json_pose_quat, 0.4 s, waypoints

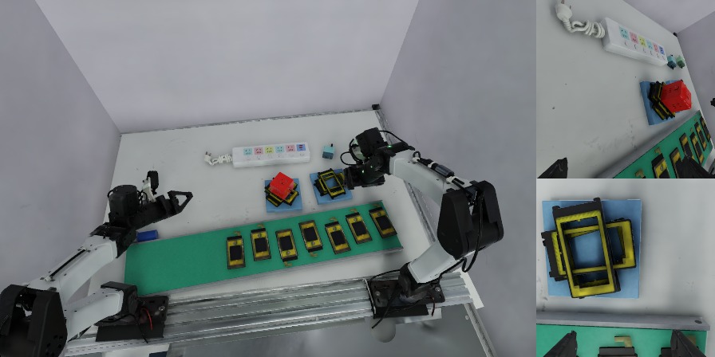R 334 -305 121, 28 10 -95, 13 -99 -7, 68. L 289 255 160, 62 -62 -47, -18 -70 69, 83. Camera -180 -6 967, 55 -1 -84, -6 -100 -3
{"right": {"position": [0.334, -0.305, 0.121], "rotation": [0.043, -0.987, -0.059, -0.146], "gripper": 0.068}, "left": {"position": [0.289, 0.255, 0.160], "rotation": [0.384, 0.857, 0.050, 0.340], "gripper": 0.083}}

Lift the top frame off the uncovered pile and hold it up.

{"right": {"position": [0.340, -0.283, 0.110], "rotation": [0.011, -0.992, -0.121, -0.036], "gripper": 0.067}, "left": {"position": [0.291, 0.198, 0.187], "rotation": [0.497, 0.825, 0.039, 0.265], "gripper": 0.082}}
